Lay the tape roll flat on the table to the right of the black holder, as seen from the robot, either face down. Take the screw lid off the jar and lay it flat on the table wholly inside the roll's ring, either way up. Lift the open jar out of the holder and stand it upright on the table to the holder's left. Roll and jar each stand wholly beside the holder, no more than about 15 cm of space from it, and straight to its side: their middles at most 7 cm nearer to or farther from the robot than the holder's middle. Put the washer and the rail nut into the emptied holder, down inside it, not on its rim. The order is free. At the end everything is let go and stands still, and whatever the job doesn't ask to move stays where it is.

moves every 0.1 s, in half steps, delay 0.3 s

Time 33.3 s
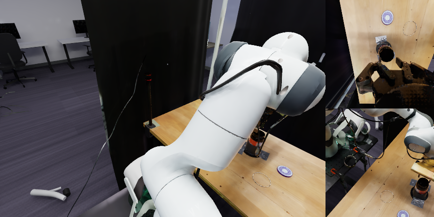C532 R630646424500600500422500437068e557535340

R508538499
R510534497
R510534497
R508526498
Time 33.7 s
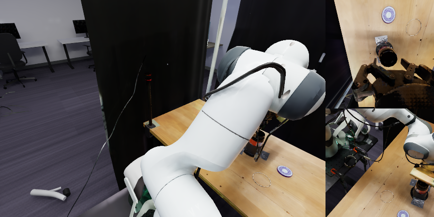C532 R630652424499600500422499437088e559538341

R508524498
R508522498
R508522498
R508524498
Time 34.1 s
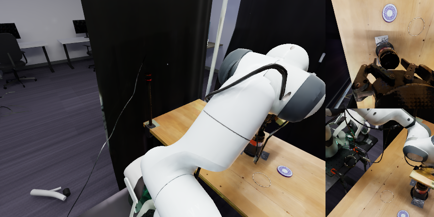C532 R630656424499600500422499437088e561540341

R506526500
R506522500
R506516500
R508510499
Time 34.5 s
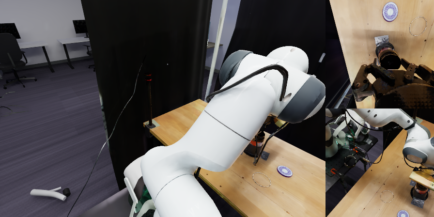C532 R630659424499600500422499437088e561541342

R508506498
R508504498
R506504500
R504502501
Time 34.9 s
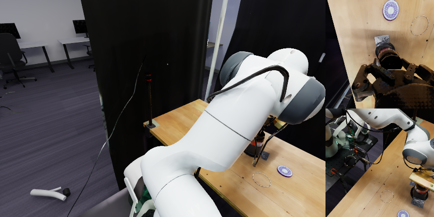C532 R630661424499600500423499437088e562541342

hold
hold
hold
hold
